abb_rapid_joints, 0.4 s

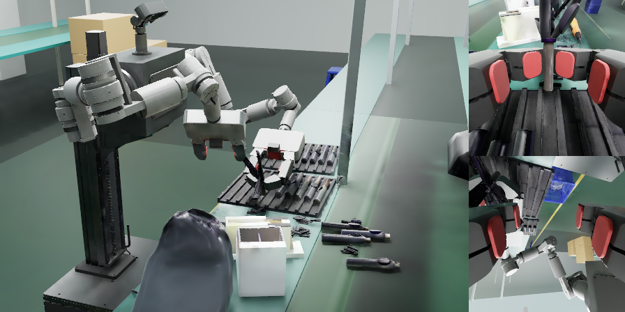R joints 13 52 3 -98 -43 -65 -48, 304 -46 221, -20 72 -67, -97 -26 1, 106. L joints -112 -83 106 -96 -75 85 61, 426 22 91, -1 -92 -39, -100 4 -5, 2. Camera 935 -1681 852, -32 88 -34, 94 34 0
T_ROB_R: MoveAbsJ [13.5,52.4,3.2,-98.4,-43.3,-65.0,-48.1], vmax, fine, tool0;
T_ROB_R: g_MoveTo 106.0;
T_ROB_L: MoveAbsJ [-111.6,-82.7,106.1,-95.9,-74.9,84.6,60.7], vmax, fine, tool0;
T_ROB_L: g_MoveTo 2.3;

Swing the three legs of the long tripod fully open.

T_ROB_R: MoveAbsJ [14.3,53.6,1.8,-102.7,-44.8,-60.3,-44.3], vmax, fine, tool0;
T_ROB_L: MoveAbsJ [-111.7,-82.7,106.0,-95.9,-75.3,84.7,60.7], vmax, fine, tool0;
T_ROB_L: g_MoveTo 0.0;
